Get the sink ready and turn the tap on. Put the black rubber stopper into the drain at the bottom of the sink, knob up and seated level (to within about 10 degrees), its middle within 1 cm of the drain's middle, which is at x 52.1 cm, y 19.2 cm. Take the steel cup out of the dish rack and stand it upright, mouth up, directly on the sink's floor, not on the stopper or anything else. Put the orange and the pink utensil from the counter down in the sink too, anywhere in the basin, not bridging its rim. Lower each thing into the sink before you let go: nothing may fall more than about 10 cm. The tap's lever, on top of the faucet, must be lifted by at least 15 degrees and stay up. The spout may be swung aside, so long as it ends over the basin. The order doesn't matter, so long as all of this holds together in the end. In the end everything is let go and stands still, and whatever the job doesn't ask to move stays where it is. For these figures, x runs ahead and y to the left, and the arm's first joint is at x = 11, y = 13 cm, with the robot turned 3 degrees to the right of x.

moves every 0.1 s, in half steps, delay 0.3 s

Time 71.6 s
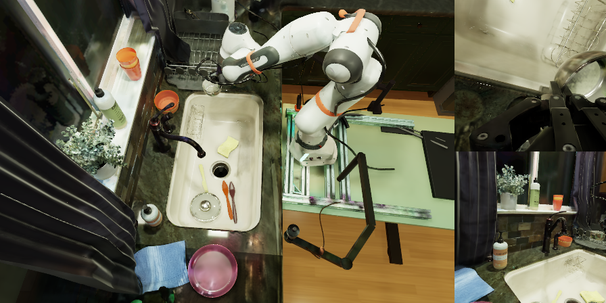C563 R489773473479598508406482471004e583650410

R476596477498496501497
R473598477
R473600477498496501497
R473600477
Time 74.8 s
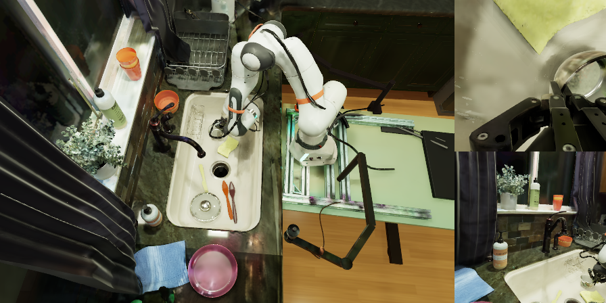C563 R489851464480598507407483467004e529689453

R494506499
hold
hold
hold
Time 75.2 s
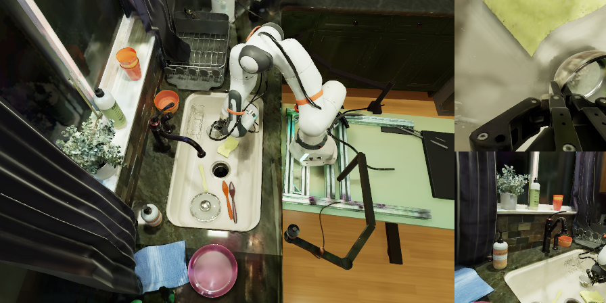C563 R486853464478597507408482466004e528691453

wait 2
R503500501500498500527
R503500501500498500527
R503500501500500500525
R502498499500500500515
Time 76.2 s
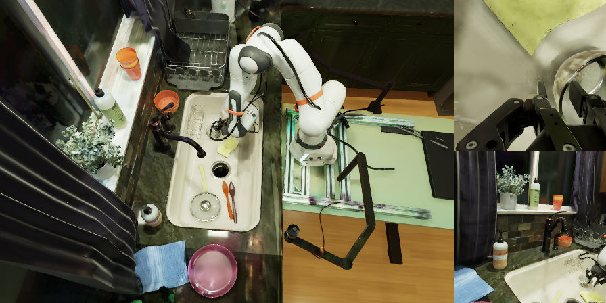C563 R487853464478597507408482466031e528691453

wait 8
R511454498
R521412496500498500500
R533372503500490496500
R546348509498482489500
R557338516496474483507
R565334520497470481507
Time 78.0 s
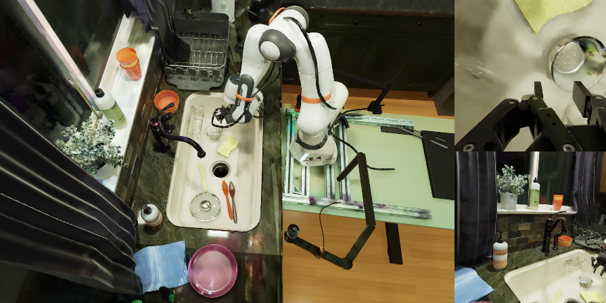C563 R493822468484599502413487452039e552665443

R559364562504464483507
R545372574503464486500
R526384590502464489505
R512396604500466493500
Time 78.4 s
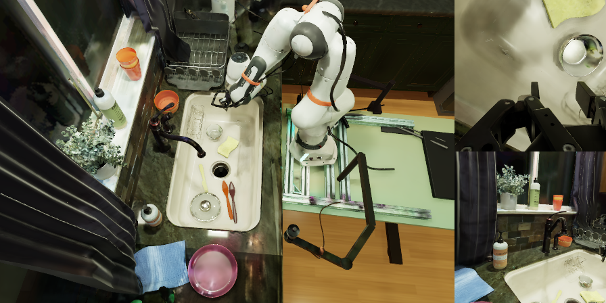C563 R501804475490600501421493440045e568654432

R502416603497470495505
R498434601495472496500
R495448593495474496500
R492454591495476496500
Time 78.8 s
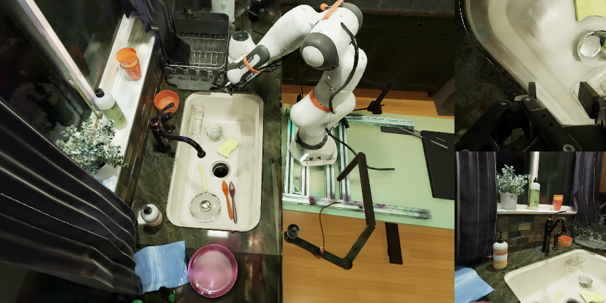C563 R505787491494600503432498426051e574651423

R490458592495476496500
R488458593495476496500
R489458595493476497505
R489458597494476499505
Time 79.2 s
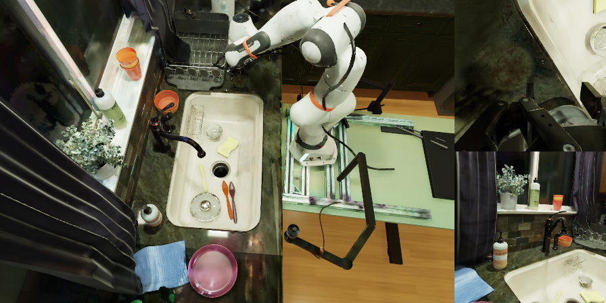C563 R506780504495600503441500419053e574651426

R489460597494476499500
R491462598496476498500
R492464600496476498500
R492464600496476498500
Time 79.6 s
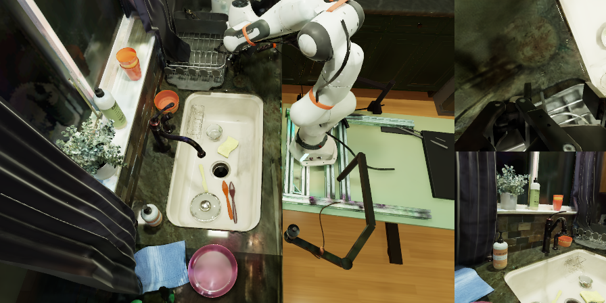C563 R505773517494600503450500413058e574653432

R496470602496476498500
R500476604496476498500
R501482606496476500500
R507490607496476500505
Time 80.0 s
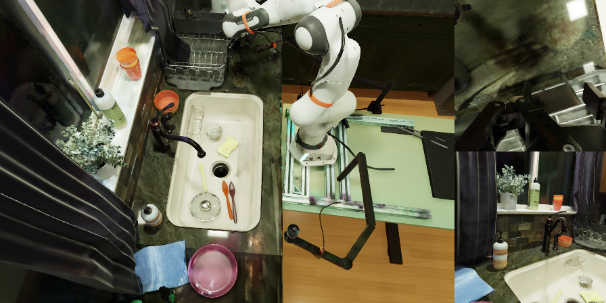C563 R506768530494600503459501409058e573655440

R511496610497474502505
R512500608497474502500
R514506607498476504500
R516510606498476504500
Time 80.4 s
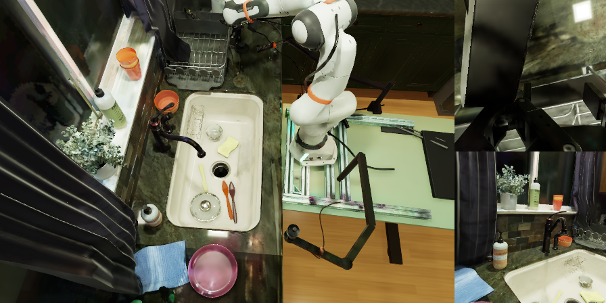C563 R507766543493600503468501405063e573658447

R514512600498478504500
R509510577497482502500
R508510568497484502500
R504506559498486501500
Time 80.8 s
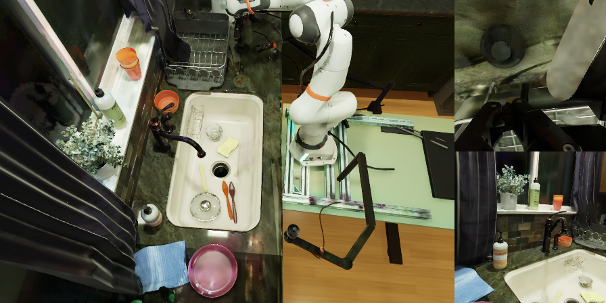C563 R511768558489599503479501402063e573663457

R507504555498486501500
R507502548498488501500
R506502543497488499500
R505502537497490499500
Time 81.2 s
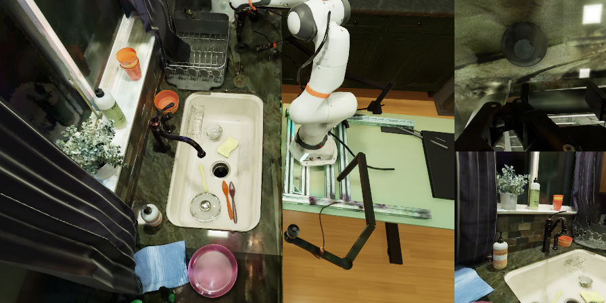C563 R512769566487599503485501401063e574667463

R504502533497492499500
R503502531497492499500
R505500530497492499500
R507500529497492499500
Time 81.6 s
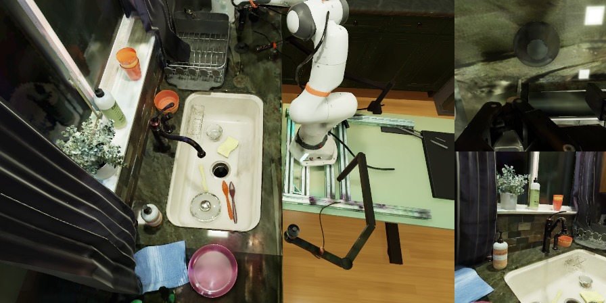C563 R513770570487599503488502401063e574669466

R505500523497494499500
R504500517497494499500
R501498513
R499498510
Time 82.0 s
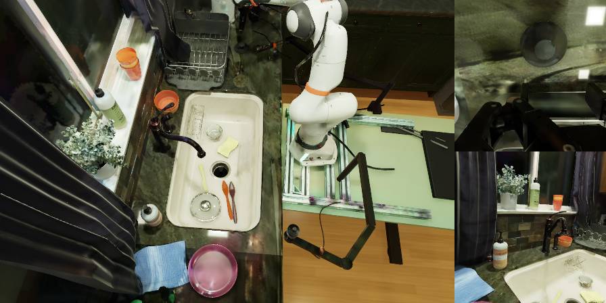C563 R514770573486599503490502401063e574670467

R501496509
R501496509
R501498509
R500500507
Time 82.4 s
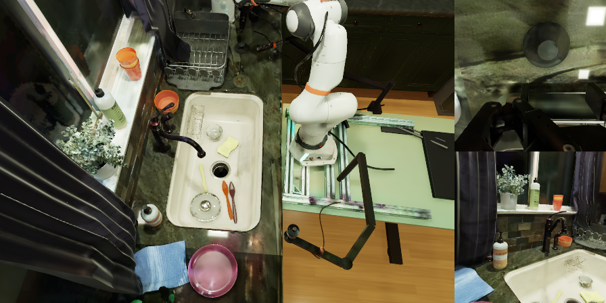C563 R514770573486599503491501400063e574671468

R498502504
hold
hold
hold
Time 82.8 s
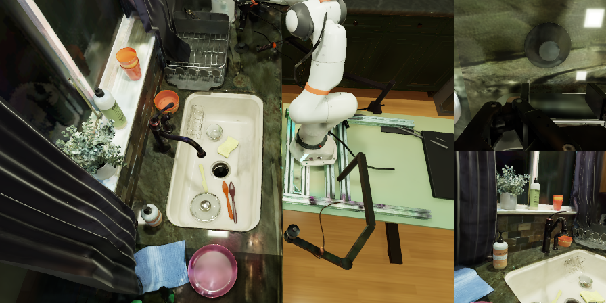C563 R514770574486599502492500400063e574672469

R498498497
R498498497
hold
hold
hold
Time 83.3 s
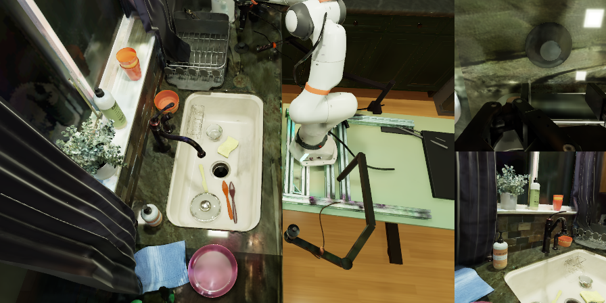C563 R514770574486599501492500400063e574672470

hold
R507528496
R513558494
R515574493
R517592496
R516594499
R514588500
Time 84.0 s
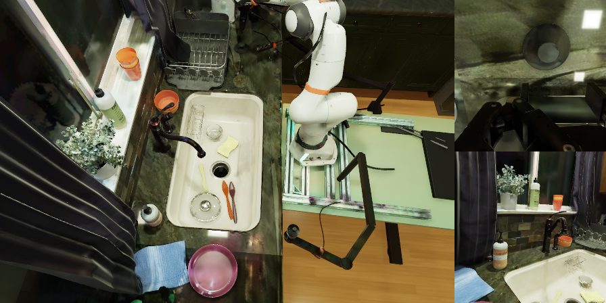C563 R515774573487599500492499400063e574673471

R511564502
R507552503
R503544505
R503540505
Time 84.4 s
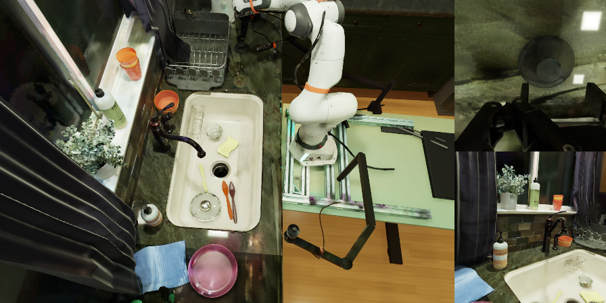C563 R516787572487599499492498400063e574676474

R503538505
R503536505
R502532506
R502530506
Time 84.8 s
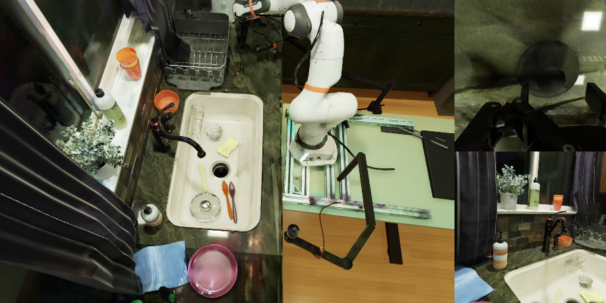C563 R516793572487599499492498400063e574678476

R502528506
R502528506
R502524506
R502518506
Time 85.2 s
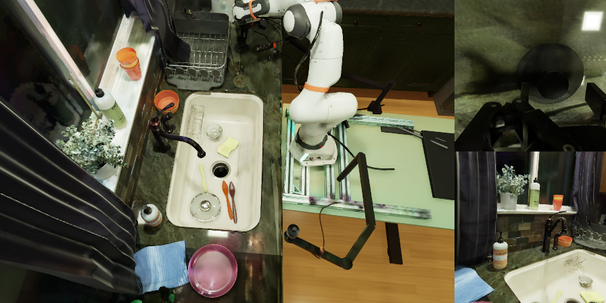C563 R516796572486599499492498400063e574680477

R502514506
R502510506
R502508506
R502508503
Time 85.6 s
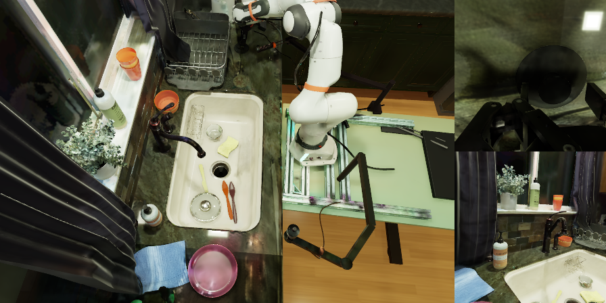C563 R516798572486599499492498400063e574680477

R502506499
hold
hold
hold
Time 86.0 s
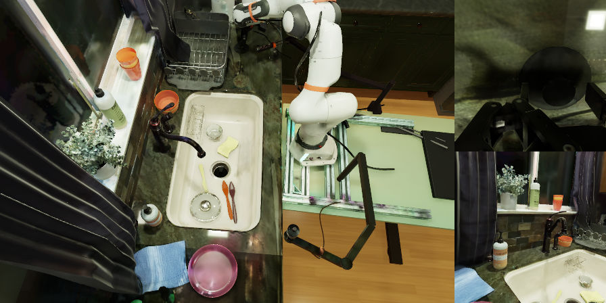C563 R516799573486599501492500400063e573681477

R502496499
R502496499
R502496499
R502496499
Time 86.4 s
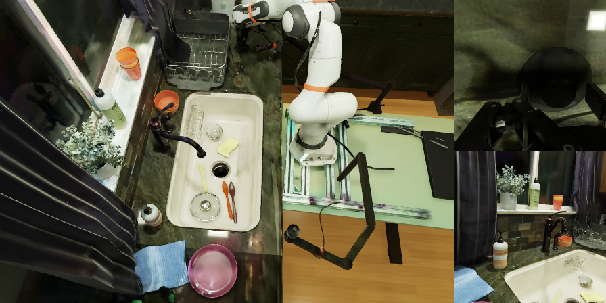C563 R516799573486599502492501400063e573680477

R501496497
R501496497
R501496497
hold
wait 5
